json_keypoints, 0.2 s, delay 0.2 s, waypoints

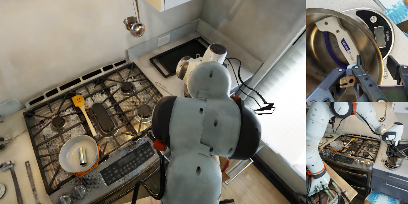R 606 -355 129, 14 -6 -99, -89 43 -16, 45. Camera 99 36 903, 53 -12 -84, -22 -97 0
{"arm": {"points": [588.4, -347.5, 247.9, 634.6, -369.1, 134.5, 576.5, -340.8, 124.3]}}

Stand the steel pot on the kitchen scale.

{"arm": {"points": [579.2, -343.1, 300.9, 627.3, -366.0, 187.9, 565.5, -336.0, 176.9]}}
